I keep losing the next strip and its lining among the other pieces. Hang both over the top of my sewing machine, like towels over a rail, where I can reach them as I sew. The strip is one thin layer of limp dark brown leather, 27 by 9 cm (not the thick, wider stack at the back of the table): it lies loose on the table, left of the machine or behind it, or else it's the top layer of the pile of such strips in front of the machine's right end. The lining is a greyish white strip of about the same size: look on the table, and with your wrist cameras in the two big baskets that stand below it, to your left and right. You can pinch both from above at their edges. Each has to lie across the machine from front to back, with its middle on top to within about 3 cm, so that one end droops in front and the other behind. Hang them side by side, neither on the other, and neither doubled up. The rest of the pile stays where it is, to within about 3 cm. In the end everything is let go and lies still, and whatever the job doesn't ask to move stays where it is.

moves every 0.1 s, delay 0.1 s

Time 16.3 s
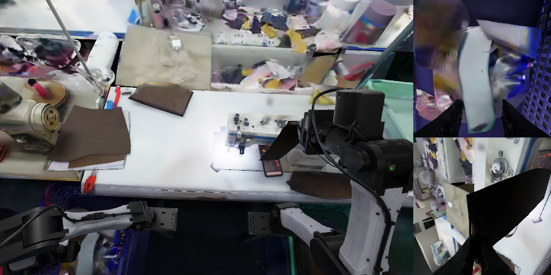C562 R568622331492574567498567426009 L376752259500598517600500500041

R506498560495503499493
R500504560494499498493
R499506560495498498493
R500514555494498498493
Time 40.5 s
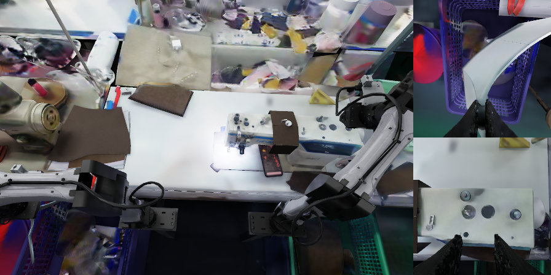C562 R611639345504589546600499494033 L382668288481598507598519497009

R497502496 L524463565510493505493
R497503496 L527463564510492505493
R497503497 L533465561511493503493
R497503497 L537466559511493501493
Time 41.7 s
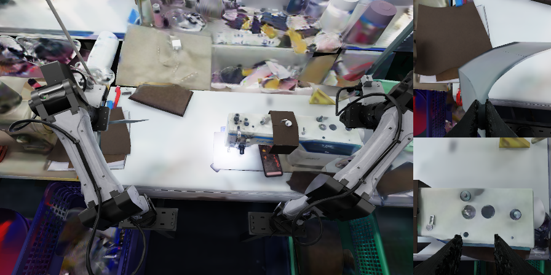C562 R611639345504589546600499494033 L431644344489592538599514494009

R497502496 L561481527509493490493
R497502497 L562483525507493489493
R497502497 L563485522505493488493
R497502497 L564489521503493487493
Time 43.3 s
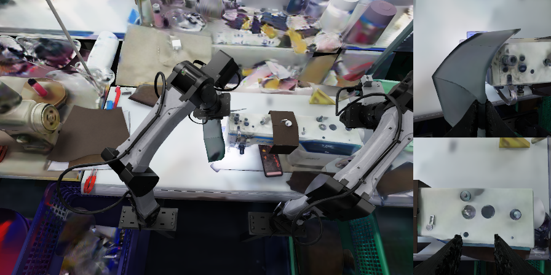C562 R611639345504589546600499494033 L518645350527592528596476487009

R497502496 L556515516499496495493
R497502496 L552516515499496495493
R497502497 L545515514499497496493
R497502497 L541515512500497497493
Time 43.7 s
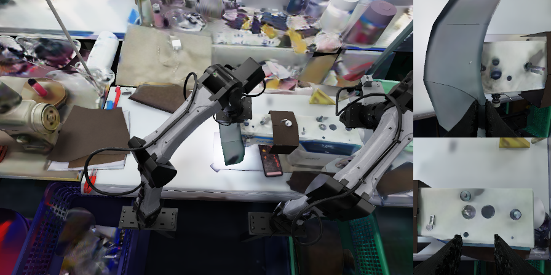C562 R611639345504589546600499494033 L533652350527593523596475489009

R497502497 L537514511500497497493
R497502496 L534515509499498498493
R497502496 L530515509499498499493
R497502496 L527515508
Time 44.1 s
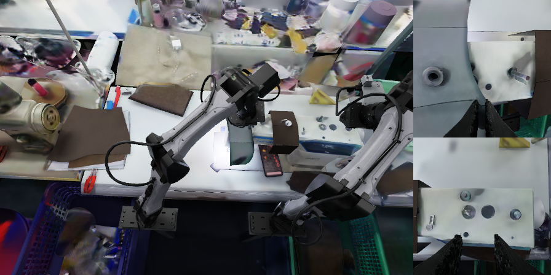C562 R611639345504589546600499494033 L543656351528594521596474490009

R497502497 L517513505
R497502497 L509509504
R497502496 L506505506
R497502496 L505504507
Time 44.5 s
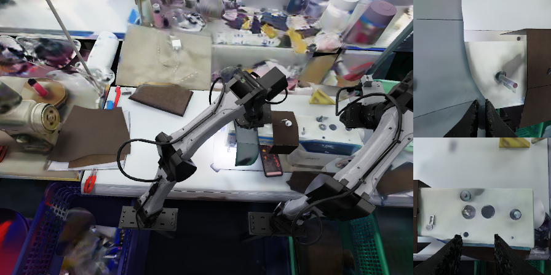C562 R611639345504589546600499494033 L547659350528594520596474491009

R497502496 L504504507
R497502497 L504504507
R497502496 L504504506
R497502496 L503504506
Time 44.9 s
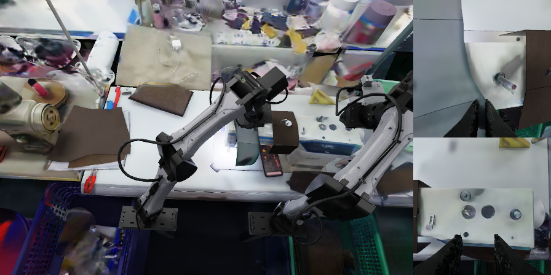C562 R611639345504589546600499494033 L548659351528594520596473491009

R497502496 L502502505
R497502497 L500501503
R497502496 L500501503
R497502496 L500501503
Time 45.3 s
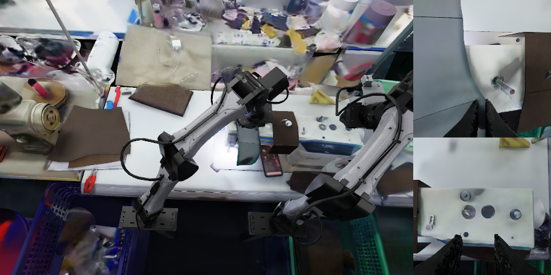C562 R611639345504589546600499494033 L549659351528594521596473492009

R497502496 L500501503
R497502496 L500501503
R497502497 L500501502
R497502496 L500501502
R497502497 L500501502
R497502496 L500501502
R497502497
R497502497 L506501501500503500493
R497502496 L511501500501506499493
R497502496 L515502499501509498493
R497502496 L514504496500511499493
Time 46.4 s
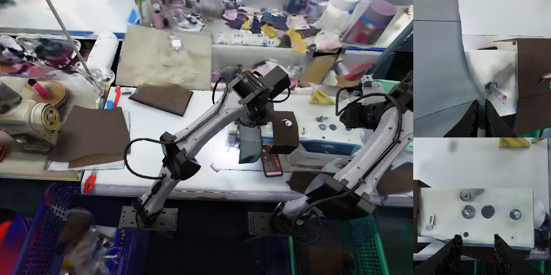C562 R611639345504589546600499494033 L551659353530593522595472490009

R497502497 L513504495500510499493
R497502496 L511504495499508499493
R497502496 L507504494499506500493
R497502497 L507504494498505500493
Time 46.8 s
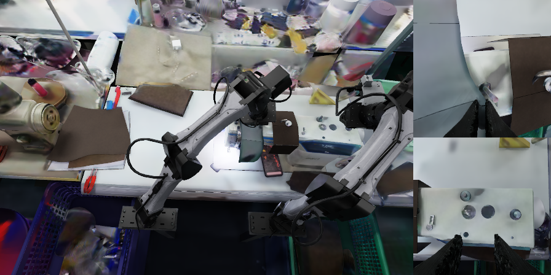C562 R611639345504589546600499494033 L552659353531592522595472485009

R497502497 L506505494498505500493
R497502496 L506504494498504500493
R497502496 L504505494498504500493
R497502496 L503504495498503500493
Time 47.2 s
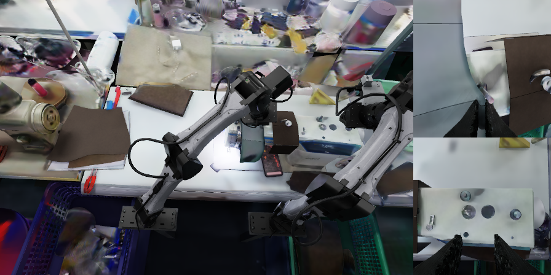C562 R611639345504589546600499494033 L553659353532592521594471483009

R497502496 L501503496
R497502496 L500502497
R497502496 L499502497
R497502496 L498501498
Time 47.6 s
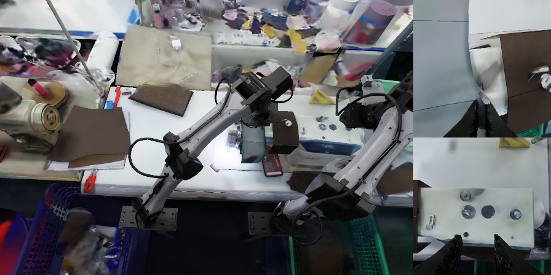C562 R611639345504589546600499494033 L554660352533592520594470481009

R497503497 L498501498
R497502496 L498501498
R497502496 L497501498
R497502497 L497501498
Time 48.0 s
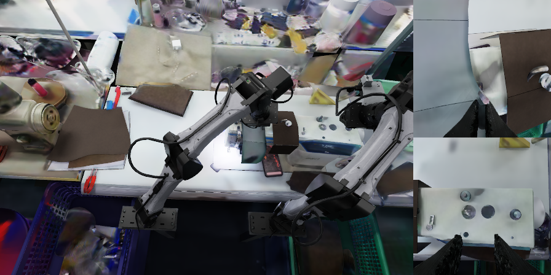C562 R611639345504589546600499494033 L554660352534592520593470481009

R497502497 L497501499
R497502497 L497501499
R497502496 L497501499
R497502496 L497501499499499502521
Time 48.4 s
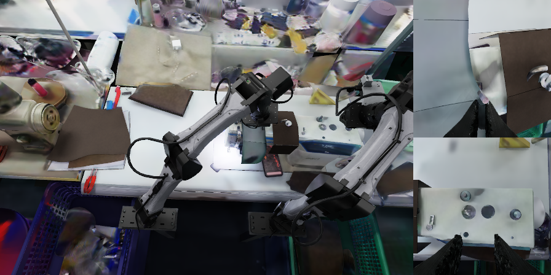C562 R611639345504589546600499494033 L555660352534592520593470481009

R497502497 L497501499499499502521
R497502497 L497500500499499501516
R497502496 L497496501
R497502496 L498496502
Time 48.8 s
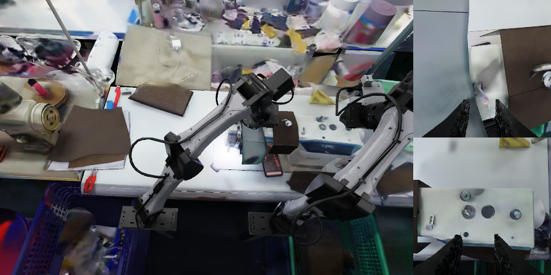C562 R611639345504589546600499494033 L555661351533593519594471481028

R497502496 L498496502
R497502496 L496486500503499497500
R497502496 L495476498504499494500
R497502496 L482461494506497492500
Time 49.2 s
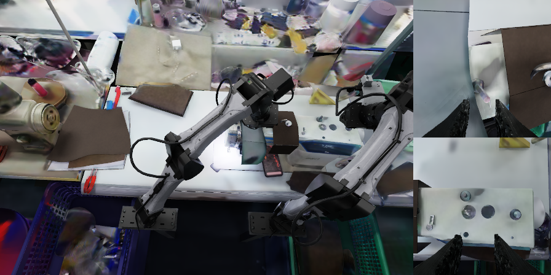C562 R611639345504589546600499494033 L554661351532593518594471481028

R497502496 L470446490509496490500
R497502497 L458437490510493488505
R497502497 L452432492512491487505
R497502496 L458443498510490488500
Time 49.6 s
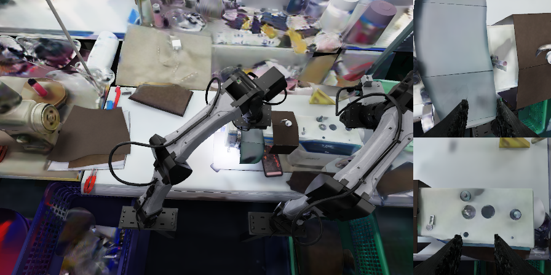C562 R611639345504589546600499494033 L543650345534591522594469483033

R497503496498500502500 L466458502508490491500
R497503496498500502500 L481476503505493494500
R497503496498500502500 L489488503503496497500
R497503496498500502500 L493490502503497497500
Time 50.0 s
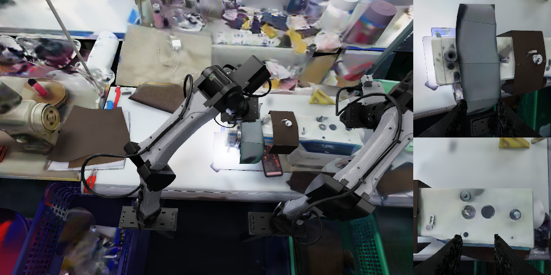C562 R611639345504588546600499494033 L536642346537589528593465487033

R497503496498500502500 L493489502503497496500
R497503496498500502500 L494489502503497496500
R497503496498500502500 L494487502503498496500
R497503496498500502500 L496483502504498495500
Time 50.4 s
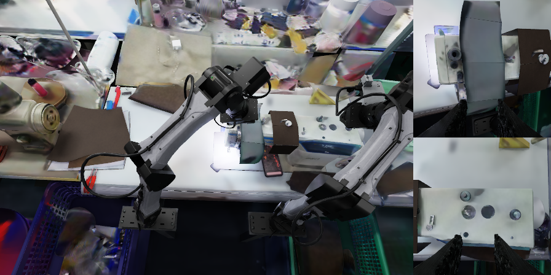C562 R611639345504588546600499494033 L535643346536589528593467488033

R497503496498499502500 L498485501504499495500
R496503497498499502500 L500489501503499496500
R496503497498499502500 L502494502502500497500
R496503497498499502500 L504500503
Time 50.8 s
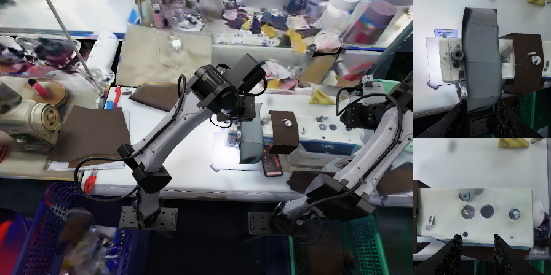C562 R612639345504588546600499493033 L533639345539587531592463488033

R496503497498499502500 L504503503
R496503497497499502500 L503504502
R496503497497499501500 L502504501
R496502496 L502504501
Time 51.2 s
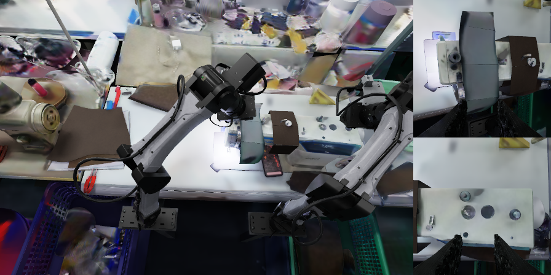C562 R612639345504589546600499493033 L534638346540586532592462488033

R496502496 L501503501
R497502495 L501503501
R497502495 L501503500
R497502495 L502503500
R497502495 L502503500
R497502495 L502503500
R497502495 L502503500
R497502495 L502503500
R497502495 L502502500
R497502495
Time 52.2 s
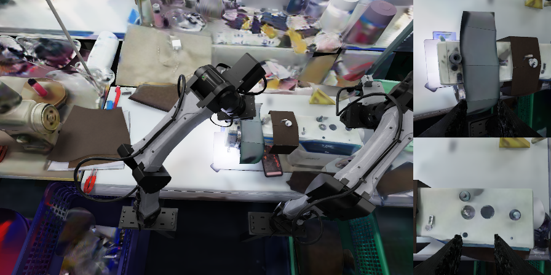C562 R612639345504589546600499494033 L534639347539587531592463488033

R497502495
R496501496
R496501496 L500498498
R496501496 L500498498
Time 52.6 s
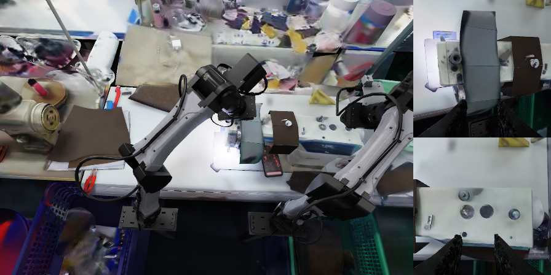C562 R612639345504589546600498494033 L534640347539587531592463488033

R496502495498500502500 L500498499
R496502495498500502500 L499498499
R496502495498500502500 L499498499
R496502495498500503500 L499498499
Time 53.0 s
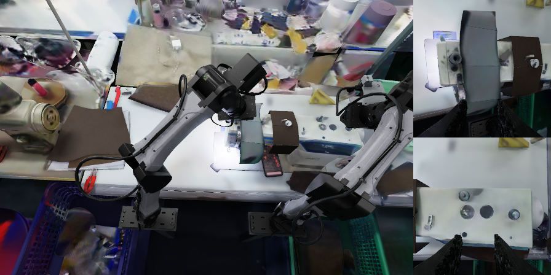C562 R612639345505589546600498494033 L534640347539587531592463488033

R496502495498500502500 L499498499
R496502495498500502500 L499498499
R496502496498500502500 L499498499
R496502495498500502500
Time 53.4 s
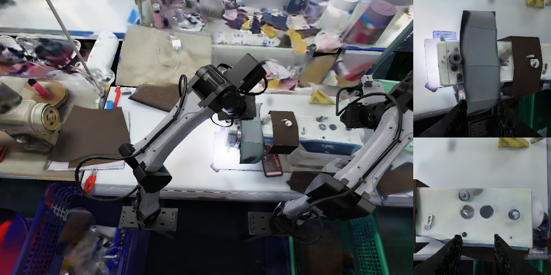C562 R612639345505589546600498494033 L534640347539587531592463488033

R496502495498500502500
R496502496498500502500
R496502496498500502500
R496502496498500502500
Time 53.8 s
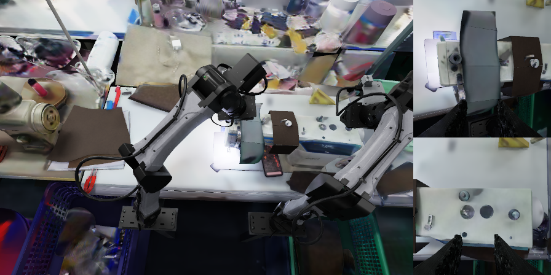C562 R612639345505589546600498494033 L534640347539587531592463488033

R496502495498500502500
R496502496498500502500
done
